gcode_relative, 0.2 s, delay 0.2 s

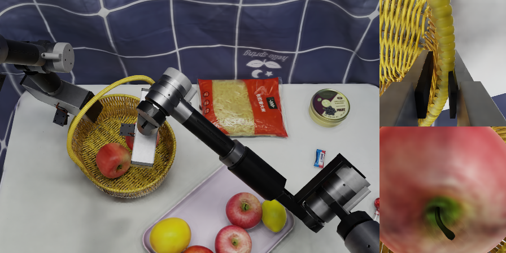R 494 91 70, 33 15 -93, 94 -12 32, 73. L 555 246 71, 17 -8 -98, 42 91 0, 9. Camera 74 -16 883, 48 0 -88, 0 -100 0

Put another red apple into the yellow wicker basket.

T1 G91 G1 X0.0 Y0.3 Z-6.4 A0.0 B0.0 C0.0 S68.3
T2 G91 G1 X0.0 Y0.0 Z0.0 A0.1 B0.0 C-0.1 S3.0
